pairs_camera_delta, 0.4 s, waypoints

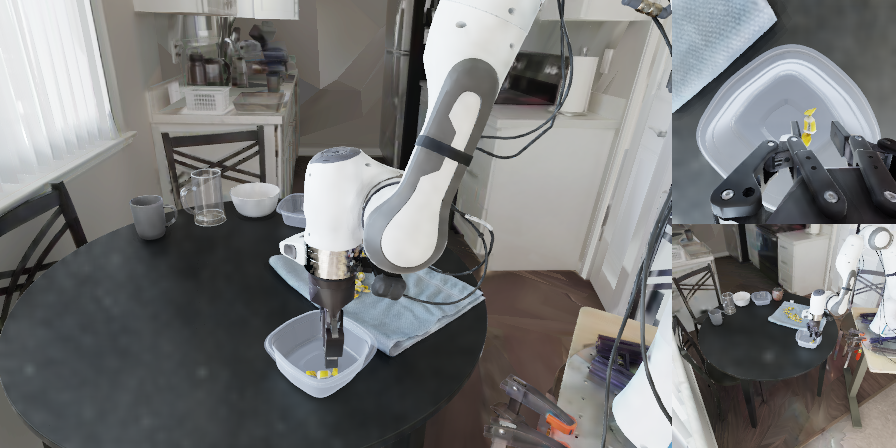R -9 217 727, -2 91 42, 10 42 -90, 38. Camera 550, 2 -91 -41

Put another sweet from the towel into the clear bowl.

position x=+21 y=-98 z=+59 rotation rx=-0.3 ry=+5.7 rz=+2.2 grip=+1
